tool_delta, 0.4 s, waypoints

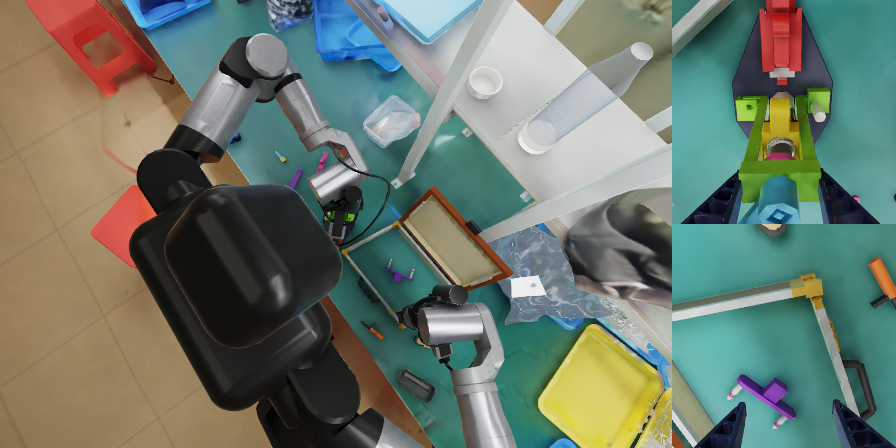R 209 889 -29, 0 100 0, -95 0 -32, 54. L 9 906 259, 0 100 0, -99 0 15, 46. Camera 1044, 0 97 23, 100 0 0

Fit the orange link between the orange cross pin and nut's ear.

R500500500500500500499 L502504475500500500454
